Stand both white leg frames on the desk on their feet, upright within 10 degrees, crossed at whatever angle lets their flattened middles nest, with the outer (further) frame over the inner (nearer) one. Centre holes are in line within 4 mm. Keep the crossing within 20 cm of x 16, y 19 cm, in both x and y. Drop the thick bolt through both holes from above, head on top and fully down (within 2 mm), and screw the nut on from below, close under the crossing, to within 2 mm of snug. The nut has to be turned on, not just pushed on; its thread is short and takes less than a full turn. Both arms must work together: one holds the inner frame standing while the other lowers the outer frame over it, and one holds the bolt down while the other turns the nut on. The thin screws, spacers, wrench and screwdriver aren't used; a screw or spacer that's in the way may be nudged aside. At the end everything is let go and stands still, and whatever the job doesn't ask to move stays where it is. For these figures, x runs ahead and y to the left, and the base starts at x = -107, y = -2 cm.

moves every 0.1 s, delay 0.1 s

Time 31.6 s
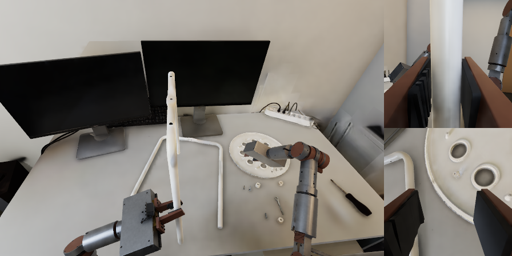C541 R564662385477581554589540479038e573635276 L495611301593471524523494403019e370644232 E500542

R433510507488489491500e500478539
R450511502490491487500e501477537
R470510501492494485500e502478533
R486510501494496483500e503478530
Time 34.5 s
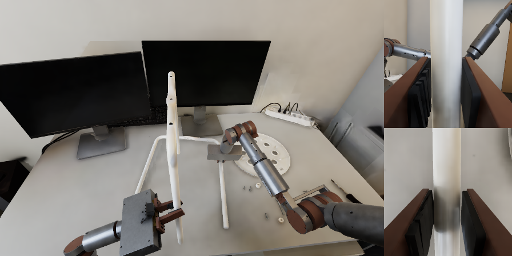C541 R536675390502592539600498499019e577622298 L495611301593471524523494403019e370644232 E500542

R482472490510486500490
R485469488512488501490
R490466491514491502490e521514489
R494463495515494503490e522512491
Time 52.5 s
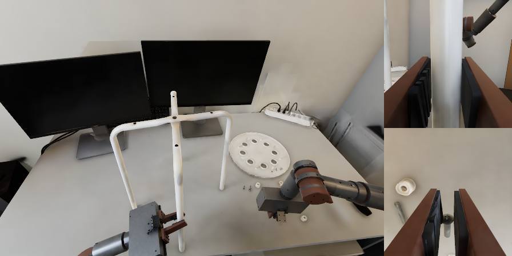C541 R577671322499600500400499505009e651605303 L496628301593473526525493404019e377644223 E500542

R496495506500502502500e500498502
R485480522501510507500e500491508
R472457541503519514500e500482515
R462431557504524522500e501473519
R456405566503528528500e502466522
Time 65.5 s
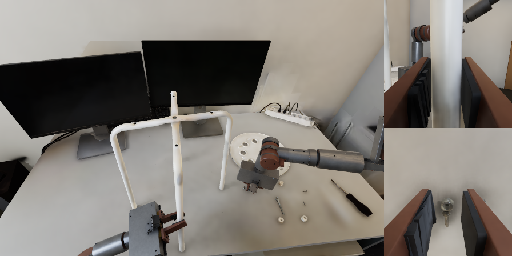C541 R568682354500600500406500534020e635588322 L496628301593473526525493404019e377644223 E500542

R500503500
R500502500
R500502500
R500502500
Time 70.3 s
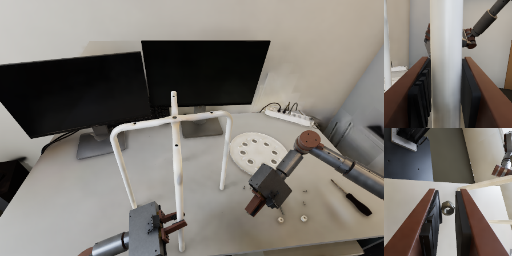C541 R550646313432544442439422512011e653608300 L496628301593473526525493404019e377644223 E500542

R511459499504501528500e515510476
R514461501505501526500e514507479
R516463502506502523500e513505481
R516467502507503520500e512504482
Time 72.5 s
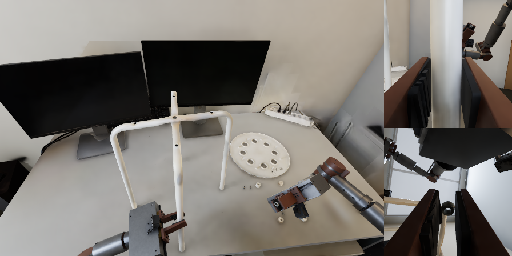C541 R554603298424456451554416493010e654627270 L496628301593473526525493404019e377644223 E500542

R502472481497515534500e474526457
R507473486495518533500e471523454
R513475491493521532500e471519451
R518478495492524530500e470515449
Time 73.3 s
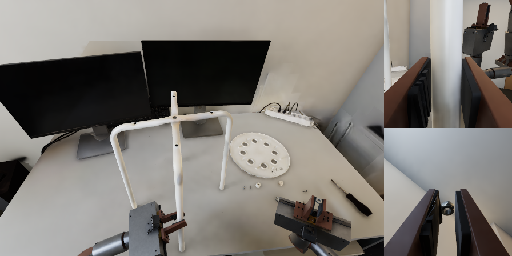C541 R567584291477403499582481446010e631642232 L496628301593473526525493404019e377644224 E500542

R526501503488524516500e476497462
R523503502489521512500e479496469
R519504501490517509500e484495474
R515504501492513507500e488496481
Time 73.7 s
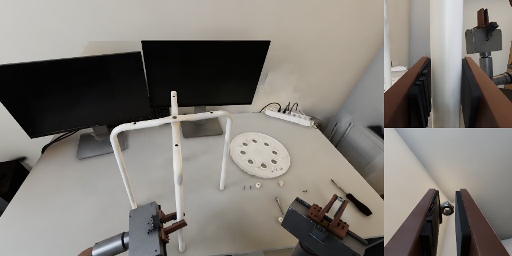C541 R578584292502402520562486423010e622641217 L496628301593473526525493404019e377644224 E500542

R508502501496507503500e493498490
R502501500e497499496
hold
hold
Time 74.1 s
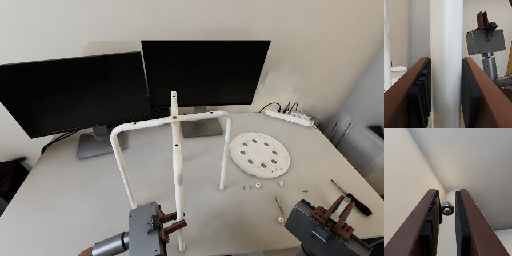C541 R581585292508403525556484419010e619640212 L496628301593473526525493404019e377644223 E500542

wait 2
L500504500
L500510500
L499507502
L499502504
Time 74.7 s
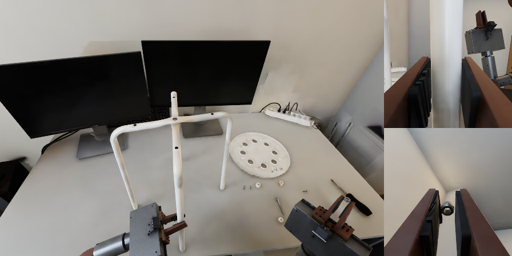C541 R581585292508403525556484419010e619640212 L496629300592472526525494403019e377644224 E500542

L499501508
L499500512
L499500513
L498501514
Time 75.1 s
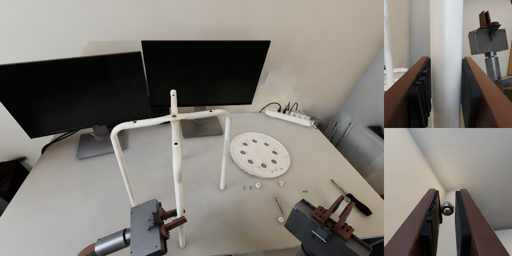C541 R581585292508403525556484419010e619640212 L496629304592472526525494403019e378645226 E500542

L499501509
L499500505
L499500505
L500501504499500500521
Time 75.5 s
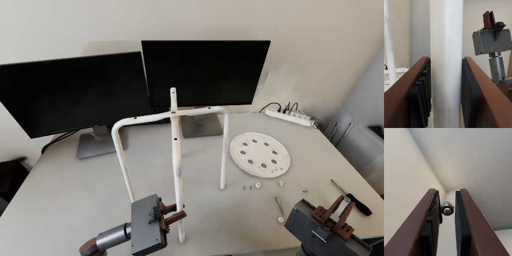C541 R581585292508403525556484419010e619640212 L496629308592472526525494403019e378645229 E500542

L500501501499500499521
L500500500499500499512
hold
hold
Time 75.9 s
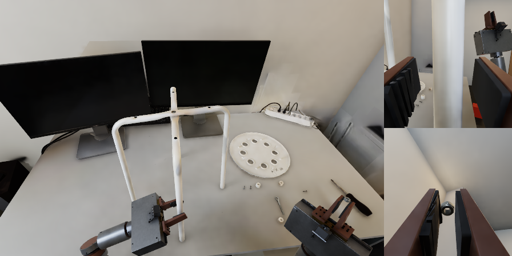C541 R581585292508403525556484419010e619640212 L495629308592471526526494403040e378645230 E500542

hold
L495498498
L490495496
L488494496
L488494496
L488495496
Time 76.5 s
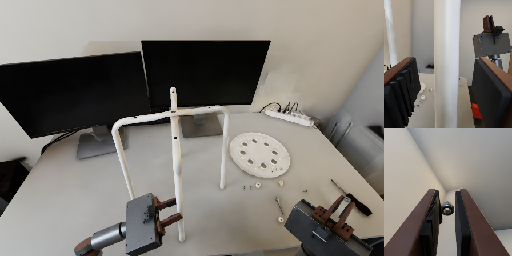C541 R581585292508403525556484419010e619640212 L492627307592471526526494404040e375645228 E500542

L493497497
L490490491
L484482484
L485479479
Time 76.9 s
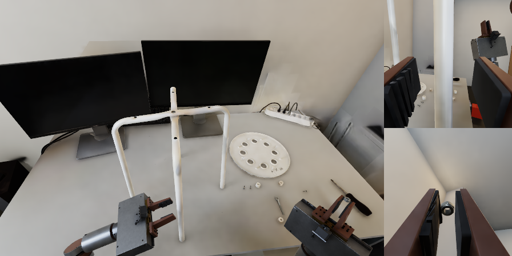C541 R581585292508403525556484419010e619640212 L487623305592471527526494404040e370643225 E500542

L487477477
L493487486
L498497496
hold
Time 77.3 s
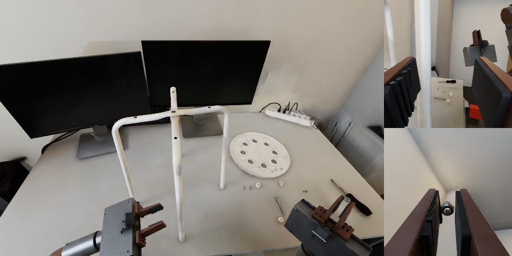C541 R581585292508403525556484419010e619640213 L482616297592471527526494404040e363640220 E500542

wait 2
B502505505
B504510510
B506514513
B508517517
B508518518
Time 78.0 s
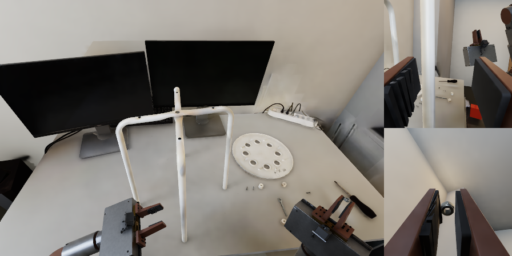C542 R578584298508403525555484418010e616640218 L480615303592471526526493404040e360640226 E500542

B508518518
B508518519
B509518519
B509518519
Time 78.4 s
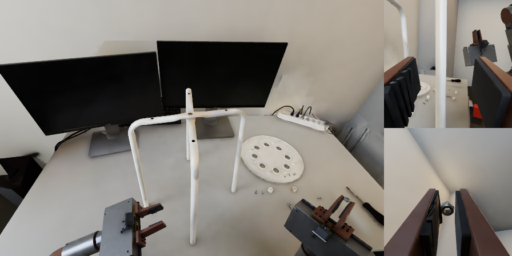C542 R576593298508403525556484418010e614649218 L477624303592471527526493404040e358649226 E500542

B509518519
B509518519
B508518519
B508518519
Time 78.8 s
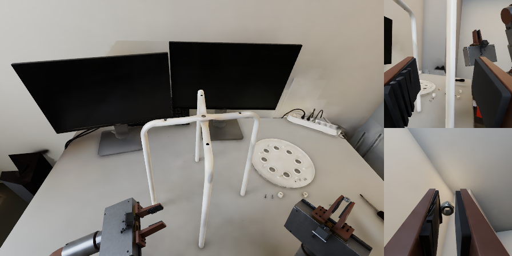C541 R577593297508403525555484418010e615649216 L479624303592471526525493403040e359649226 E500542

B508518518
B509518518
B509518518
B509518519
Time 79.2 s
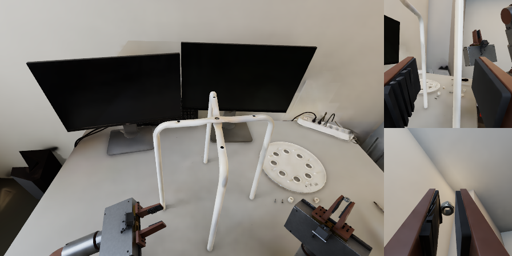C542 R577590297508403525556484419010e616646217 L479621301592471527526493404040e361645223 E500542

B509518519
B509518519
B509518519
B507514514
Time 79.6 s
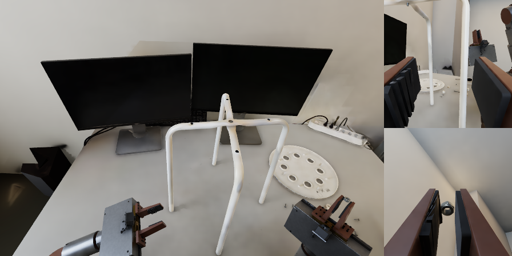C542 R580589297508403525556484419010e619645217 L482620302592471527526493404040e363644224 E500542

B505509509
B503505505
hold
hold
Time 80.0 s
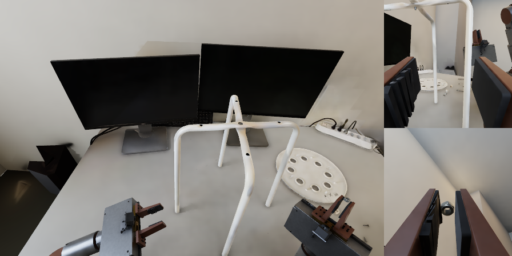C542 R580590293509403525555484418010e617645212 L482621299592471525524493403040e362645224 E500542

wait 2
L499498507500499500500e500501504
L497490526499495498500e504504513
L494479549497491496500e509508524
L491469568495488494500e514510535
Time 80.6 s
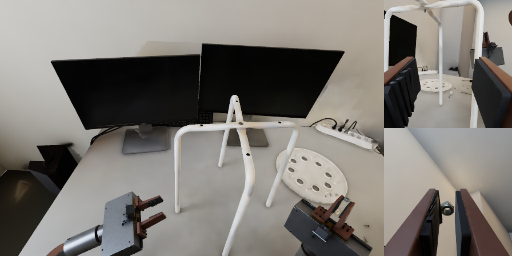C542 R580590293509403525555484418010e617645212 L481619307591471531529491405040e363646228 E500542

L487460581494485492500e518510544
L486455583493486490500e521508550
L485450584491488489500e524505557
L487450577489490490500e524501559
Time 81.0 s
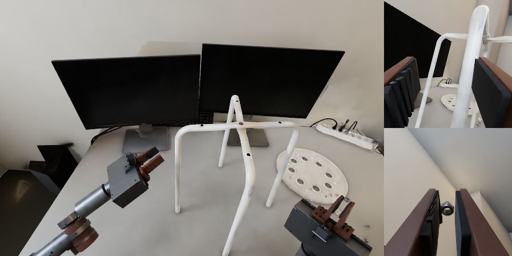C542 R580590293509403525555484418010e617645212 L475603342578465553546475415040e370650246 E500542

L491449569488493490500e525496560
L497450557488496491500e525492558
L502454545489499493500e524488554
L507461532490502494500e520486546
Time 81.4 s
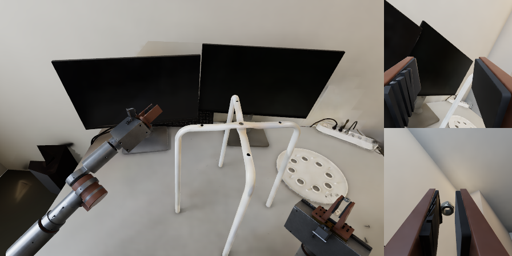C542 R580590293509403525554484418010e617645212 L473584370568468566550453427040e381648270 E500542

L509466521493503496500e516486538
L508473513495503498500e513488529
L505484506497502499500e508493517
L502493502e503497506
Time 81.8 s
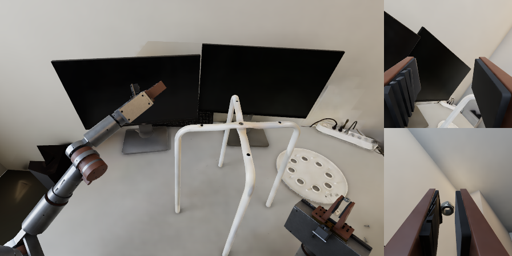C542 R580590293509403525554484418010e617645212 L476571379569472567545443431040e387643285 E500542

L500498500
hold
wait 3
L504500501e504499502
L514499503499501503500e509495510
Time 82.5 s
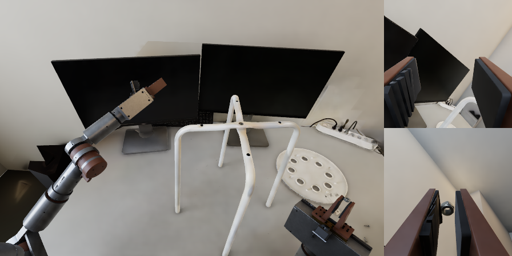C542 R580590293509403525555484418010e617645212 L476570379569472567544443431040e388642287 E500542

L528497503498504507500e514489521
L541493501499506510500e519483530
L552493498500507513500e523476536
L560491492501510516500e527469540
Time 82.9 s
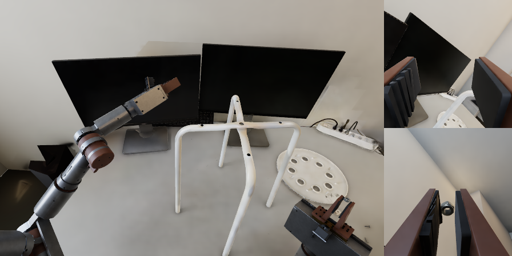C542 R580590293509403525555484418010e617645212 L490570380575483563547447430040e395637296 E500542

L564490484502512520500e530462543
L565490476505513524500e532454543
L562493468507514527500e533448541
L555493462509515528500e533443537
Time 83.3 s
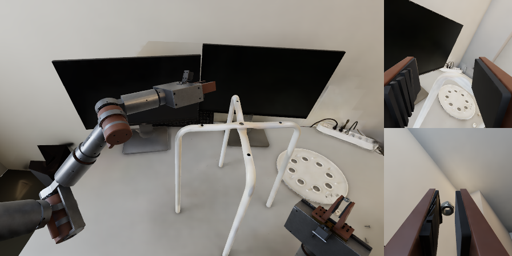C542 R580590293509403525554484418010e617645212 L517569372587509548548466419040e408620313 E500542

L545496459512515530500e531439532
L534498459513514531500e530438526
L523500461513513530500e528439519
L512500466513512527500e523444513
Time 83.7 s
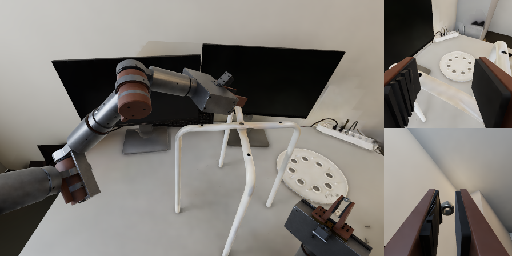C542 R580590293509403525554484418010e617645212 L534569355584543534537501407040e420595326 E500542

L504500474512510524500e519452508
L499499480510508520500e516459504
L497498486508505514500e511471502
L498499492505503508500e506483501
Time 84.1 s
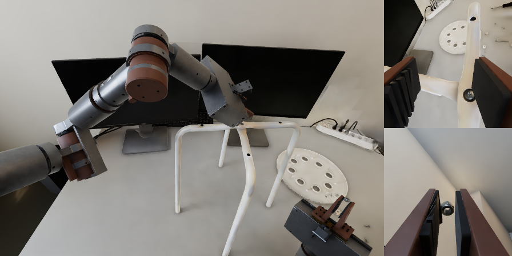C542 R580590293509403525554484418010e617645212 L535570345570565532519526405040e428576329 E500542

L500499497502501503500e502493500
hold
hold
hold
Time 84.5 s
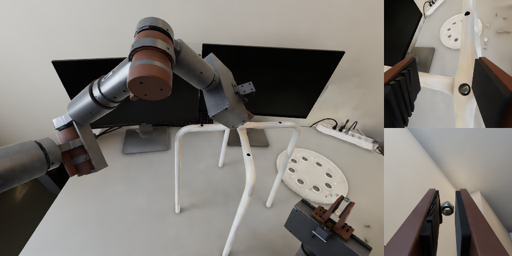C542 R580590293509403525554484418010e617645212 L535570343567567532515530406040e430573329 E500542

hold
L501503499500501500460
L502506498500501500460
L502505498500500501481
L502505498e507508495
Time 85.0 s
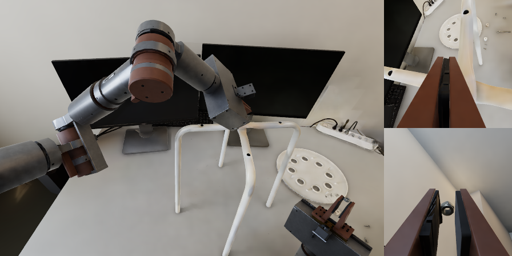C542 R580590293509403525554484418010e617645212 L536571343567567532515530406000e430573329 E500542

L502505498e507510495
L503505498
L501503499
L500503499
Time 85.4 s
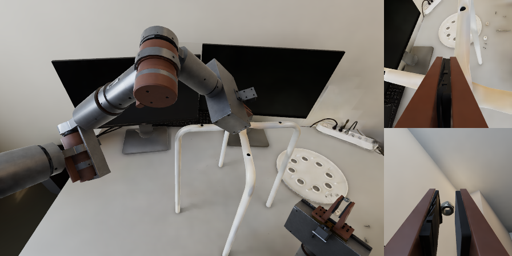C542 R580590293509403525554484418010e617645212 L536573342566568532515530406000e432576328 E500542

L500504500
L500504500
L500503500
L500503500
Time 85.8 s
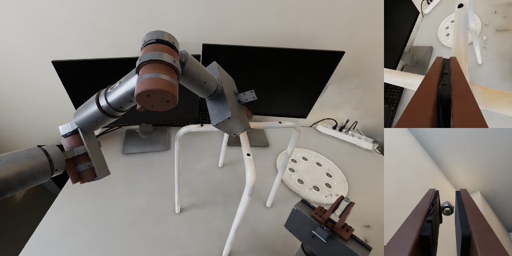C542 R580590293509403525554484418010e617645212 L537574342566568532515530406000e432577327 E500542

L500503500
L500503500
L500503500
L500503500
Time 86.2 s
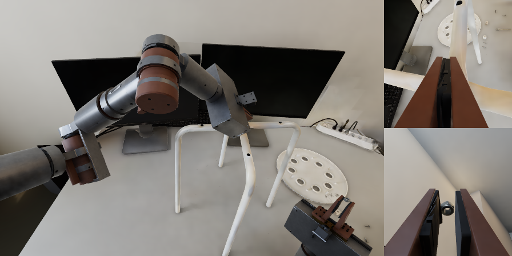C542 R580590293509403525554484418010e617645212 L537575342566568532515531406000e431578327 E500542

L500503500
L500503501e502506498
L500502501e502506498
L500503499
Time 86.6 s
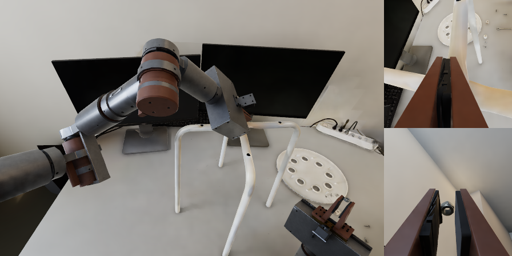C542 R580590293509403525554484418010e617645212 L537576342566567532515531406000e431579327 E500542

L500503500
L500502500
hold
hold
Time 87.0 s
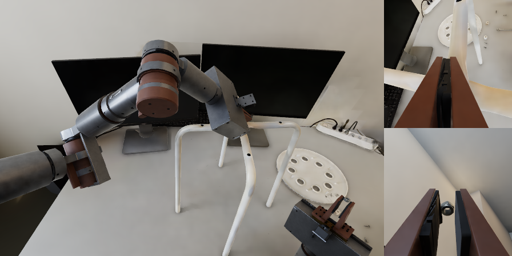C542 R580590293509403525554484418010e616646213 L537576342567567533515531406000e432580327 E500542

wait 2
R496502505501501500500e494503507
R484508520504504499500e478511528
R469512538508506498500e460516552
R458509549510506499500e448514569
R454501551510505500500e446506573
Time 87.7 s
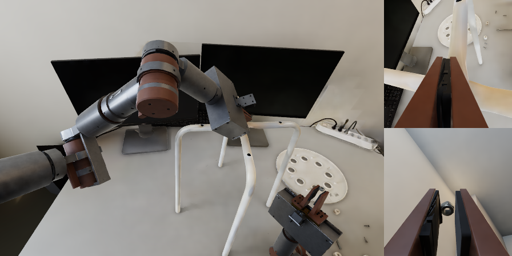C542 R571595304508402517549489414010e606649226 L537576342567567533515531406000e432580327 E500542

R459494544508503500500e454498564
R473491527506501501500e470495540
R488495511e487497518
R498498503
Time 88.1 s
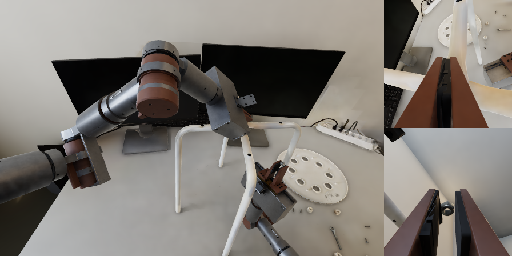C542 R556593318508401506546499411010e590650248 L537576342567567532515531406000e432580327 E500542

hold
hold
hold
hold
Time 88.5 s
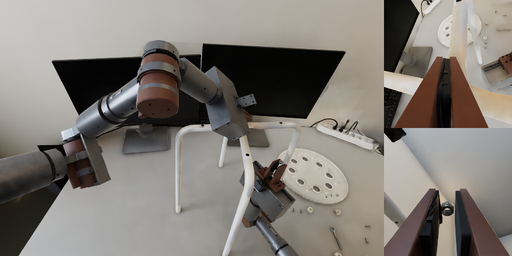C542 R556593319509401506546499411010e588650250 L537576342567567532515531406000e432580327 E500542

hold
R497501504500501499500e498499503
R490503513501502498500e491497515
R481503524502502497500e482493529
R473501533503502496500e475488541
R469498536503502497500e472483546
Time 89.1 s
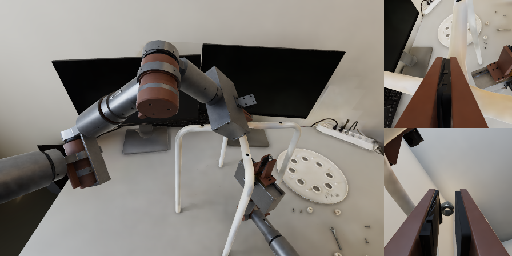C542 R550595326504400504543498410010e584648258 L537576342567567532515531406000e432580327 E500542

R468495535502501498500e471479546
R470491530502500498500e474478540
R475491522e479480532
R485494513501499500500e487486519
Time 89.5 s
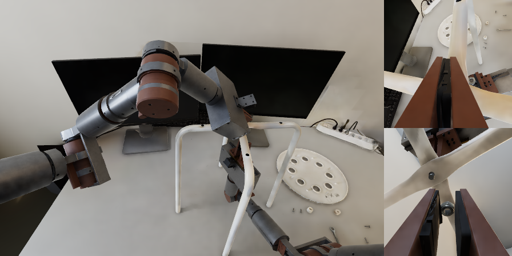C542 R537593339501400501542499409010e574640275 L537576342567567532515531406000e432580327 E500542

R495495505e495494508
R499498501
hold
hold
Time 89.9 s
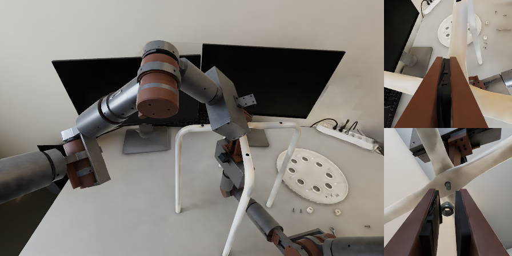C542 R535592341501400500543500410010e570637279 L537576342567567532515531406000e432580327 E500542

hold
R497494498
R493488496
R495487496
R499487498
R500493500e509503501
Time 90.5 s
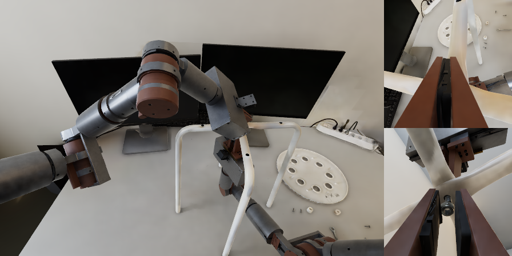C542 R533587341501400500543500410010e570638277 L537576342567567532515531406000e432580327 E500542

Re509502504
hold
hold
hold
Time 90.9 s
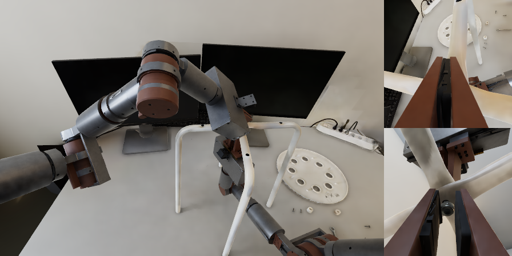C542 R533586340501400500543501410010e572638277 L537576342567567532515531406000e432580327 E500542

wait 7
R500499499500484500500
R501499499500468500500
R501500499500464500500
R500500499500464500500
R500499499501464499500e517499512
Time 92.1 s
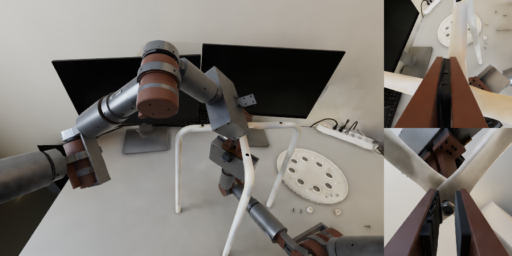C542 R533586340501400501578501438010e576639279 L537576342567567532515531406000e432580327 E500542

R501499500501464499500e517498513
R501499500500465500500
R501500500500465500500
R500500500500464500500
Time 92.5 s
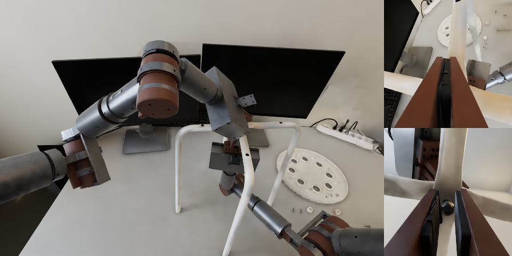C542 R534586340501400501599501489010e582638283 L537576342567567532515531406000e432580327 E500542

R500499500500465500500
R501500500501464500500
R501499500501464500500
R501498501500473499500
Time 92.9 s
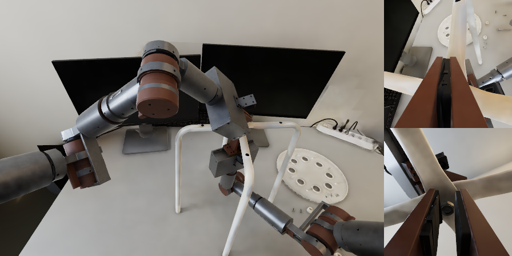C542 R534586340501400501590502543010e585637287 L537576342567567532515531406000e432580327 E500542

R502497502500481500500
R501496501500489500500
R500498500500482500500
R500500500500468500500
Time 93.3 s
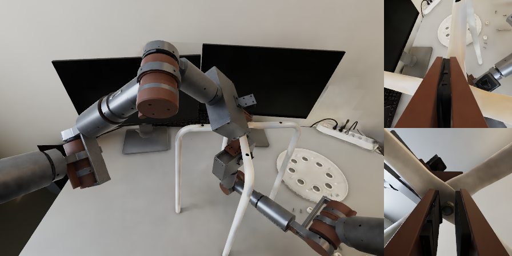C542 R534585341500400501573501568010e588636289 L537576342567567532515531406000e432580327 E500542

R500499501500465500500
R501499501500465500500
R500500501501464500500
R499500501501464500500
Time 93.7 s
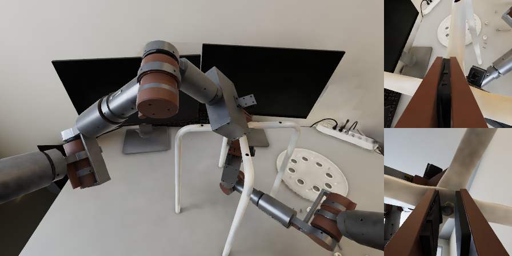C542 R534585341500400501528501596010e591635293 L537577342567567532515531406000e432580327 E500542

R499499501500464500500
R500500500500465500500
R500500500500465500500
R499500501500465500500
